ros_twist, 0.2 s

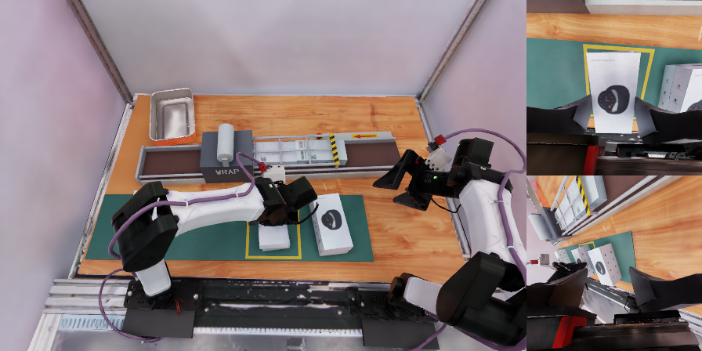R 264 -282 156, 50 50 -71, -16 -75 -64, 85. L 215 24 69, 49 5 -87, 9 -100 0, 79. Camera -111 20 855, 50 4 -86, 5 -100 -2

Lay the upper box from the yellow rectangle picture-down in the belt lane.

right_twist: {linear: {x: 0.000, y: 0.000, z: 0.000}, angular: {x: 0.00, y: 0.00, z: 0.00}}
right_gripper: {position: 0.086}
left_twist: {linear: {x: 0.006, y: -0.028, z: 0.086}, angular: {x: -0.29, y: -0.03, z: -0.05}}
left_gripper: {position: 0.067}
